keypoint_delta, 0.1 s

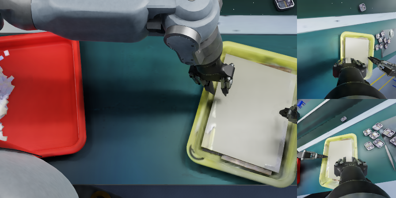R 320 793 256, -18 89 41, 91 31 -28, 29. L 169 793 310, 33 94 -10, 90 -35 -28, 27. Camera 841, 1 94 35, 100 -1 0

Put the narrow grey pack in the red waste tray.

R501516499504502499496499501 L500518498494502501502499499
